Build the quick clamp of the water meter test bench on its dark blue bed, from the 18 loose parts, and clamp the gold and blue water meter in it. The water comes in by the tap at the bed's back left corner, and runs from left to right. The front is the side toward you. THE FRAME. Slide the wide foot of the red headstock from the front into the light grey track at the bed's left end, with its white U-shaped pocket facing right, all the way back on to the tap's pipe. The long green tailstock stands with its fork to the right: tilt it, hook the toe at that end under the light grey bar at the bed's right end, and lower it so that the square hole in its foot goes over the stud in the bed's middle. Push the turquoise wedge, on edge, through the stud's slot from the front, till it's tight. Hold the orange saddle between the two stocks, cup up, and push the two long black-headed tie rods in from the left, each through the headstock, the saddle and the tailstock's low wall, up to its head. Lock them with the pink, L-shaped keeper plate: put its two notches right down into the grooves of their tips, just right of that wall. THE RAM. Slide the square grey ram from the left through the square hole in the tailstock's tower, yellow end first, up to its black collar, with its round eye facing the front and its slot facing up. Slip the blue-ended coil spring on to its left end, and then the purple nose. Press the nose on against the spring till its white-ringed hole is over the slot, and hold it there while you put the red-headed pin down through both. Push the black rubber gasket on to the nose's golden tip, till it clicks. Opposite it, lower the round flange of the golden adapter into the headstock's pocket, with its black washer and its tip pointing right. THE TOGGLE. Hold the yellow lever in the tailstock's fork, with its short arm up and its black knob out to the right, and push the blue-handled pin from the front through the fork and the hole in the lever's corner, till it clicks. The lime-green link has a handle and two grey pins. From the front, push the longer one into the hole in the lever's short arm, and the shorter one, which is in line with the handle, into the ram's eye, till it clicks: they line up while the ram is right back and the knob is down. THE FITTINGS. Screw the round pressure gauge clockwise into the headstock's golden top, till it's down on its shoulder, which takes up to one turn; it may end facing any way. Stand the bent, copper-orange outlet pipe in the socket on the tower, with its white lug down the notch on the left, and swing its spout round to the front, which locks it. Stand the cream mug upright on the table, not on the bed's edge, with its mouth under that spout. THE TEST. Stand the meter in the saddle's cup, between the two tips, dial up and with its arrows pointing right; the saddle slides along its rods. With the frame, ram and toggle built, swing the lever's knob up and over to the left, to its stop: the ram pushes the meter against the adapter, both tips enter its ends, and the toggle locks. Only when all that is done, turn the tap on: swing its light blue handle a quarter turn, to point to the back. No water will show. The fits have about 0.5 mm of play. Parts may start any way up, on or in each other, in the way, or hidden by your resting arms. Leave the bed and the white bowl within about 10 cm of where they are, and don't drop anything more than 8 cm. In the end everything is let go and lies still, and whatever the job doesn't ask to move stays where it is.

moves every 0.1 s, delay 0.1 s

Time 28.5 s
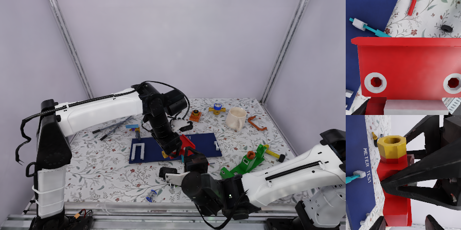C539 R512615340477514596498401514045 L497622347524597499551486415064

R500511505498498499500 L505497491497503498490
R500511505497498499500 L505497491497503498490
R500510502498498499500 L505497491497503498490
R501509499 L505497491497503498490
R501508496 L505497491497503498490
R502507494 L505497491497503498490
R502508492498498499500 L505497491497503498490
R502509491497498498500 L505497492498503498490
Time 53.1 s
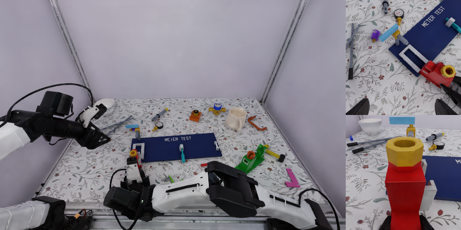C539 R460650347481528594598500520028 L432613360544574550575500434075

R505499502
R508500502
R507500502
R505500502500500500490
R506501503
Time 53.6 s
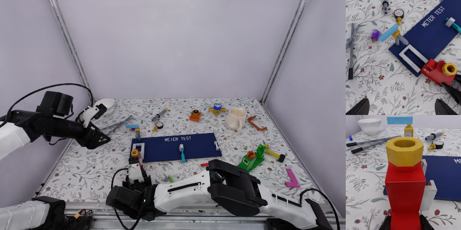C539 R461650347480528594598501521028 L432613360544574550575500434075

R506501503
R505501504
R504501504
R504501504501502498490
R504501504501502498490
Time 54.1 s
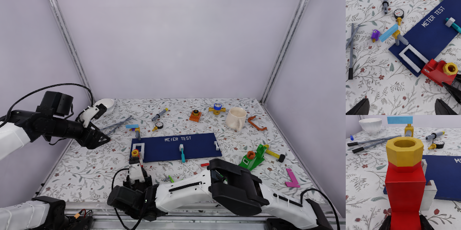C539 R462650347479529593598501522028 L432613360544574550575500434075

R504501504501502498490
R504501504
R504501504
R504501504
R504501504
R504501504
R504501503
R504501503
R504501503
R504501503
R503501503
R503501503
R503500503
R503501503
R503501503
R503500503
R503500502
R503500502
R502500502
R502500502
R502500502
R502500502
R502500502
R502500502
R502500502
R502500502
R503501503501504500490
R503501504501506500490
R499501505501508500490
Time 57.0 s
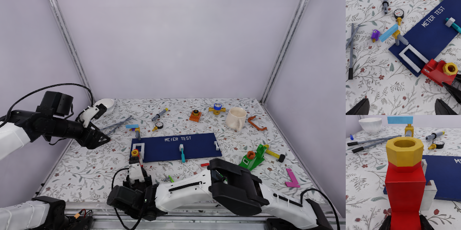C539 R462650347479529593598500522028 L432613360544574550575500434075

R497505505502509500490
R497505505503509501490
R497505504502508502490
R497504503502507501490
R496503501502506502490
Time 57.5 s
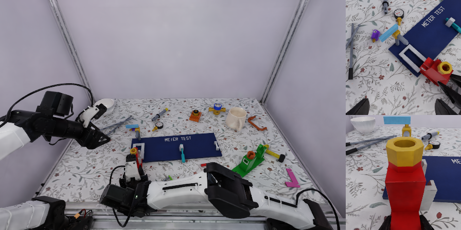C539 R460650349487530595599499514028 L432613360544574550575500434075

R495502499502505502490
R496502495502503501490
R497502493
R497502491
R498502491
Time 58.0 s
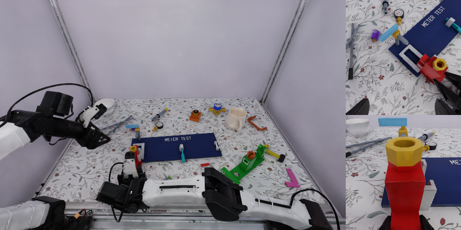C539 R459650352493529595600499508028 L432613360544574550575500434075

R497502491
R497502490
R497502491
R497502491
R497501492
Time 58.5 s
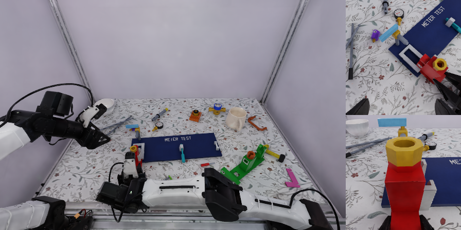C539 R459650352493529596600499508028 L432613360544574550575500434075

R497501492
R498501493
R498501494
R498500496
R499501497
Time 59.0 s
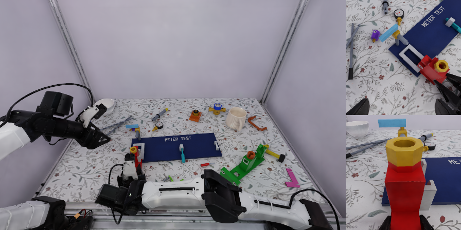C539 R459650351493527596600499507028 L432613360544574550575500434075

R499501498
hold
R499500502
R497499505500499500490
R497499505
R497500505
R498501506
R498501506
R498500506
R497498507496498500490
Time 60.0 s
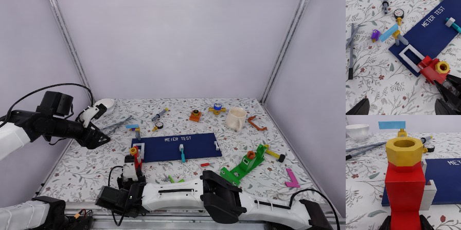C539 R458651351494523597600499506028 L432613360544574550575500434075

R498499506496498500490
R498499506496498500490
R498499506496498500490
R498499506496498500490
R498499506496498500490
R498499506496498500490
R498499505496498500490
R498499505497498500490
R498500503
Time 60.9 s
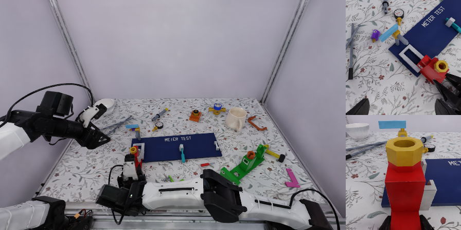C539 R458650352493525597600499507028 L432613360544574550575500434075

R498500499
R498501496
R498501496
R498500496
R498501496
R498500496
R498501496
R499500497
R499500497
R498500500
R498500503
R498500506
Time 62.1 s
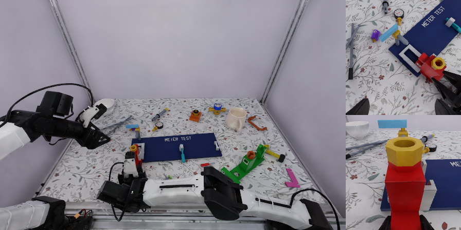C539 R458650353493527596600499508028 L432613360544574550575500434075

R498500507
R498500510
R498501512
R498501514500501502490
R498500513
R498500513
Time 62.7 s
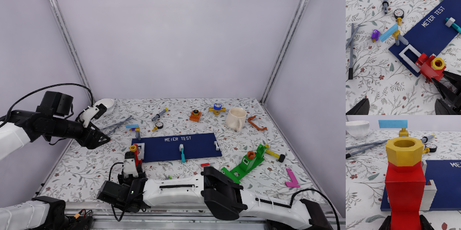C539 R458650354493527596600498508028 L432613360544574550575500434075

R498500513
R498500513
R498500513
R498500512
R498500512
R498500511
R499500510
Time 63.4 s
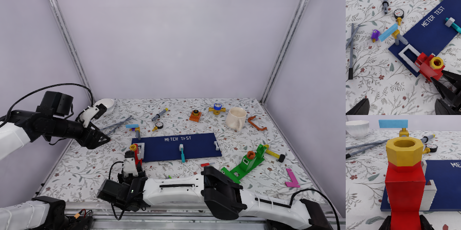C539 R458650354493527596600498508028 L432613360544574550575500434075

R499500509
R499500507
R499501507
R499500507
R499500507
R499500507
R499500507
R499500507
R499500507
R499500507
R499500507
R499500505
R499499502
R499499505
R498499507
R499499509
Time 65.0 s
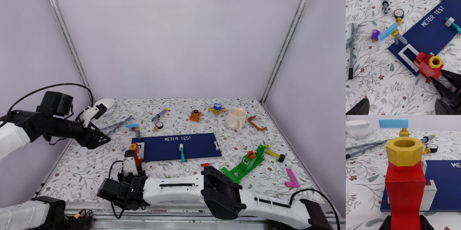C539 R458650355493527596600498508028 L432613360544574550575500434075

R499499511
R499499511501502502490
R500500512
R500499511
R501500509
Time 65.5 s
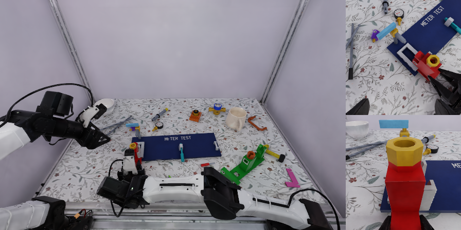C539 R457650356493527596600498508028 L432613360544574550575500434075

R501500508
R501500508
R501499509
R501499509
R501499509
R501500509
R501499508
R501499508
R501499509
R501500509
R501500508
R500499507501502502490
R499498505501503502490
R500498507501503502490
R500498508501502502490
R501499509
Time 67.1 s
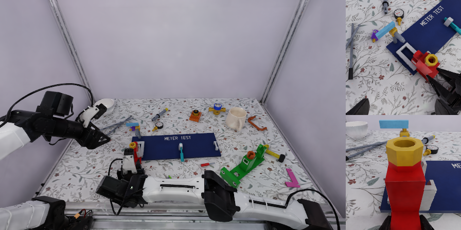C539 R457650357494527596600498507028 L432613360544574550575500434075

R502499511
R502499512
R502499513
R502499512
R502498508
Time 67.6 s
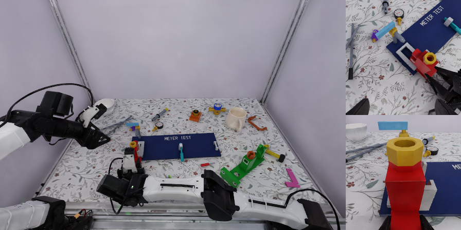C539 R457650360495525597600499506028 L432613360544574550575500434075

R503499500
R503499497
R503499496
R503499496
R503499496
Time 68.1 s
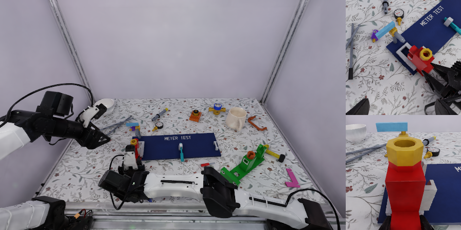C539 R457650362494526596600500506028 L432613360544574550575500434075

R503499496
R502499496
R502499496
R502498496
R502498496
R502498497
R500499497
R498500498500499501490
R498500498500499501521
R498501498501500500521
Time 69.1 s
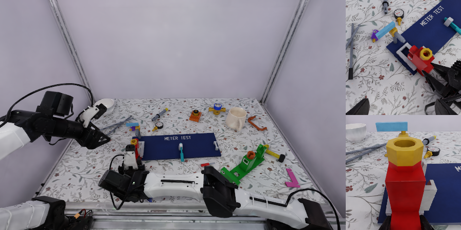C539 R457650362494526596600500506028 L432613360544574550575500434075

R498501498500500500520
R495501496
R494509492499497500500
R494520489498496497500
R495524489498496496500
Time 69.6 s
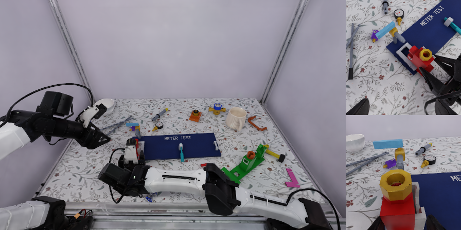C539 R458645365496524597600502503048 L432613360544574550575500434075

R492510485498496500500
R489501479499496503500
R491499473498494501500
R493496470498492500500
R498490472498490501500
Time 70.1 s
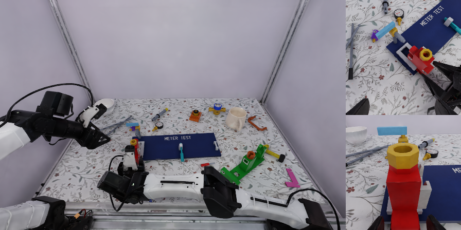C539 R457650359494525597600498506048 L432613360544574550575500434075

R496471476498488506500
R498449485498489510500 L503506500499494502500
R501438493497490512500 L506511500498488503500
R512443497496491509500 L510518498498484505500
R523454498494491506500 L508523497498480506500
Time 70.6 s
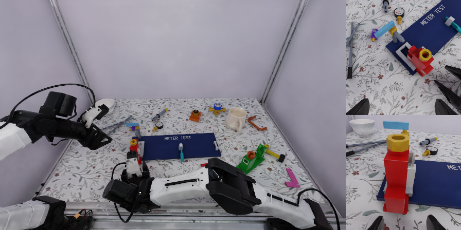C539 R462646352486528595599495516048 L434614359542576550577500436075

R529466498494491503500 L504523499499477506500
R533473501493491501500 L503521500501476505500
R536476504493491501500 L503521501503475504500
R537477505493491500500 L503524501504475504500
R523481503494493502500 L499518504504479503500
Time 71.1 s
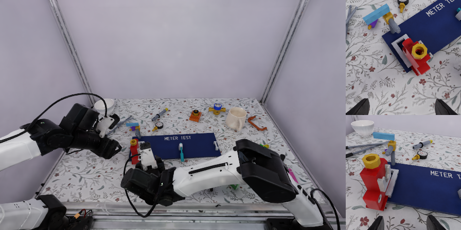C539 R477636351479535592597494524048 L441623355528580554586505449075

R522482502494492502500 L498516505506479502460
R526485501494492501500 L500515505508479501460
R539490500493491497500 L504520502510478502460
R528487502494493499500 L502517502508483502464
R526484502494492501500 L500515504510482500470
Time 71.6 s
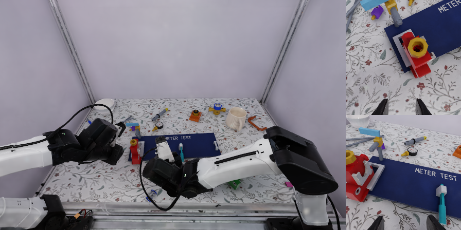C539 R491632351476541588595492530048 L445631353515579560592511463021

R528488500494491500500 L499512505513481498490
R539495499492490497500 L503516502514481499500
R529493500494492498500 L501513502511485499500
R527489500494492500500 L499510505513484498500
R530493498493491498500 L498508506514484496500
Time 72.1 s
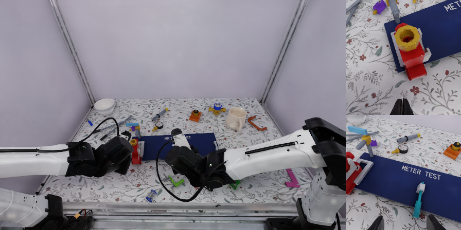C539 R503626353471547584593493536048 L449638351506573568596514476000

R541498497492490496500 L501512503516485497500
R530498499493492497500 L499510502513488498500
R529496498493491498500 L497508504514488497500
R530498497493490497500 L497506505515488496500
R541502496492489495500 L499509504516488496500
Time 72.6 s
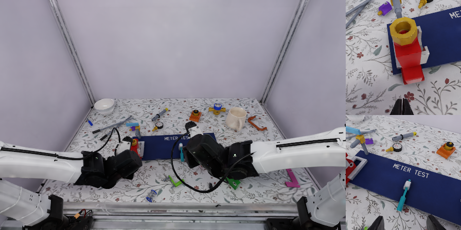C539 R516622354467552579591494541048 L452643350501565576598513488000

R545498497491489495500 L501512502516489496500
R543496496491489496500 L500510504517489494500
R541500495491488495500 L500508505518489493500
R542505493490487494500 L499507505519490493500
R542507492489486494500 L500506505519492494500
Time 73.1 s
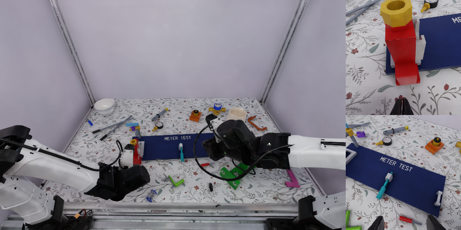C539 R534617356465557574589495546048 L455650350498555584599509497000

R541506491489486494500 L500505505518493494500
R539505490489485495500 L499503506516494495500
R538506489489484495500 L500502507514495495500
R537507488489483495500 L498502507513495496500
R535506488489483496500 L495502508511495497500
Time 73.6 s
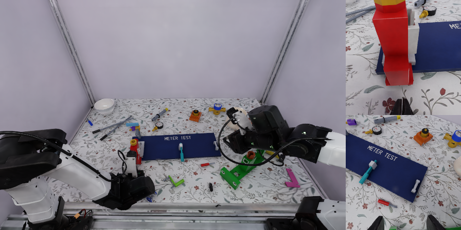C539 R554615358463565567586495551048 L458655351498544590600504501000

R530503487490483497500 L493502509510495498500
R523498488491483499500 L491501509509495499500
R508494489495484501500 L491498507508496500500
R503491491497485503500 L489496506506496502500
R502492492497487503500 L488495505506496503500
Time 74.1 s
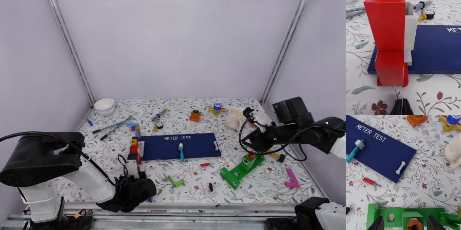C539 R569616357463574557582496558048 L460658352499539592600497502000

R504491495498488503500 L487495505505496504500
R504490498499491503500 L486496504505496505500
R500492498499491503500 L485497504504496505500
R498493499499493504500 L486498503503496505500
R498493501500494504500 L490498503502497504500
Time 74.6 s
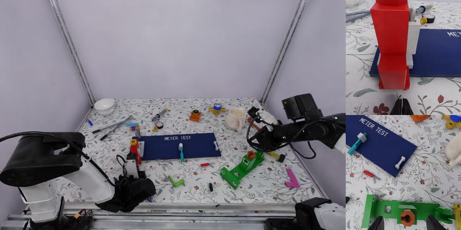C539 R574615356461576553578497562048 L459657353498536593600497503000

R499493502500495504500 L495499501501498502500
R499493503500495504500 L497500500
R498492503500496504500 L499501499
R495493503501495504500 L500501499
R492494501501495504500
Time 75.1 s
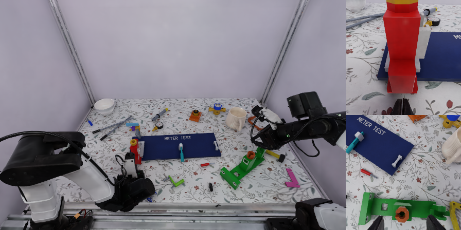C539 R577614356461576553578497562048 L457657353495534594600500506000

R492494501500495504500
R492495501500496504500 L502500500
R492495501500496504500 L503500500
R493495501500496504500 L503500500
R495496501501497503500 L503500500
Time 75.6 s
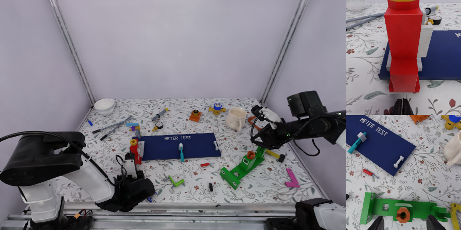C539 R576613356459576551577498564048 L456657353494535594600502506000

R497497501 L503500500
R498499501 L503500500
L503500500
L503500500
L502500500
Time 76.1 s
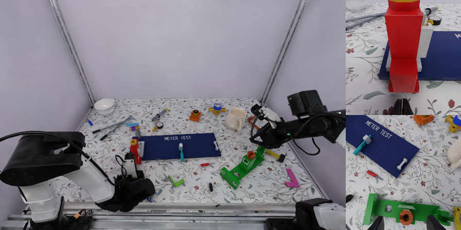C539 R575613356456574550575500566048 L456657353494535594600501506000

L503500505
L503499509500502500500
L503500514
L502500516
L501501516499503502500
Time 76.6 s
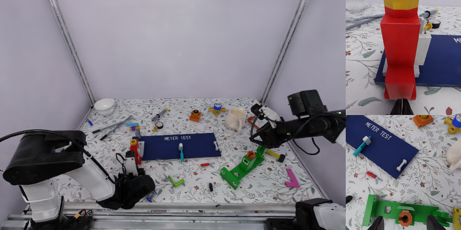C539 R575612357456574551575499566048 L457656356494534594600498507000

L500501515499503502500
L500501515499503502500
L499502513499503502500
L499502510499503502500
L498502508499503502500
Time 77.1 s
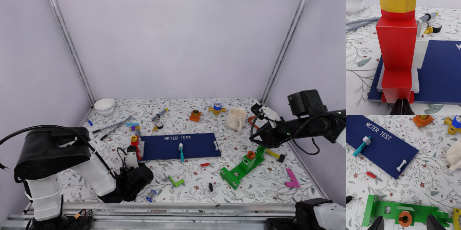C539 R575612357456574551575499566048 L458656362495534594600498506000

L497502507499502502500
L495503508
L494503507499501502500
L495502505500500502500
L496501504
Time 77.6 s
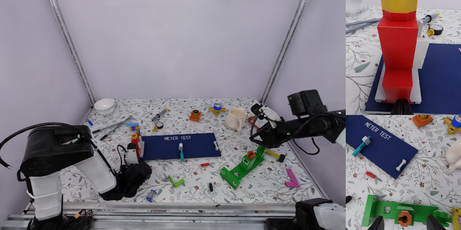C539 R575612357456574551576499565048 L457656365495533594600497506000

L496501503
L496501502
L496501502
L496501502
L496501502
L496501502
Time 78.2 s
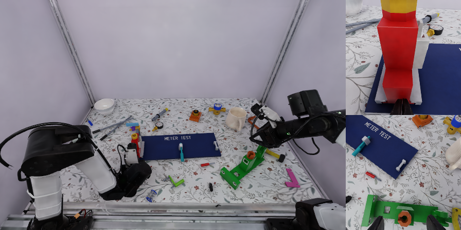C539 R575612357457574552576499565048 L457656365495533594600498506000

L496501502
L497501502
L497501502
L497501502
L497501502
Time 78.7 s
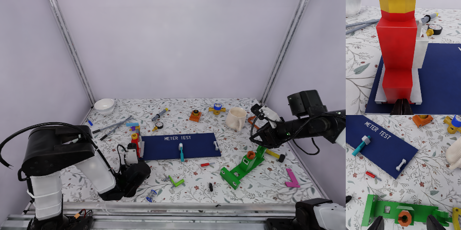C539 R575613357457574551576499565048 L457656365496533594600499505000

L497501502
L497501502
L498501497
L498502494
L498502491
L498503488499499501500
L499503485
L501502483
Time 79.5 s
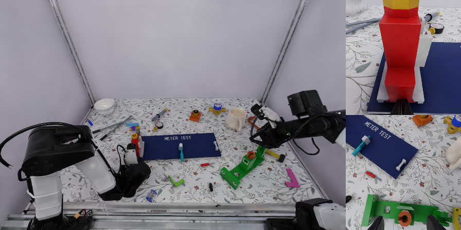C539 R575613357457574551576499565048 L456656365495534594600499506000

L502500482500501501500
L503498485
L502497489
L502495492
L502494492
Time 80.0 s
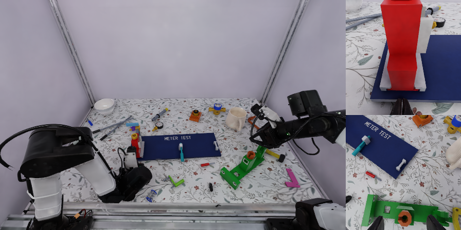C539 R575613357457574551576499565048 L456658362494536593600501506000

L503494492
L503494492
L503494493
L501495496
L499497499
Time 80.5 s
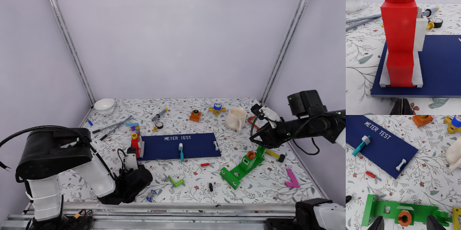C539 R575613357457574551576499565048 L457657360495535594600501505000

hold
hold
hold
hold
L508493493
L516486485499499500500
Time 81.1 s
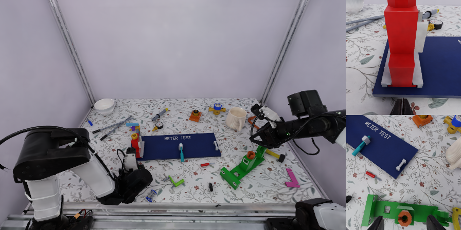C539 R575613357457574551576499565048 L456657360494534594600501506000

L530482483498499499500
L540481485497499499500
L530490490496498501500
L525497492496498504538
L526501493495498506538
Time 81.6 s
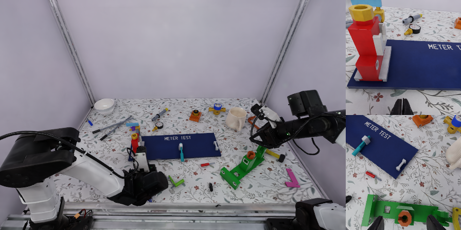C539 R575613357457574551576499565048 L471649355499536593600494504004

L534501493495499506529
L539502493495499505500
L539503494495500506500
L538506496495500507500
L525509497496500507500
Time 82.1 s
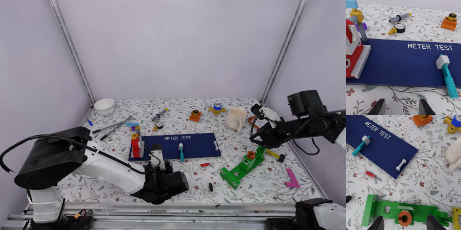C539 R575613357457574551576499565048 L487645353498539592600494505038

L527510498495500506500
L528511499495501505500
L534511501495501504500
L527512500495502503500
L521514501495501503500
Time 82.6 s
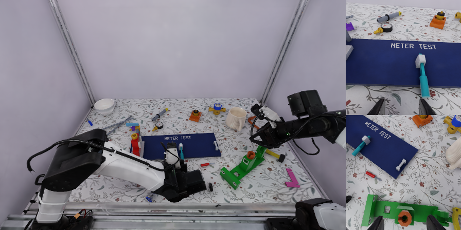C539 R575613357457574551576499565048 L499644354497540592600496505038

L518515502496501503500
L519515503496501502500
L517515503496502502500
L514514502496502502500
L511513501496502502500
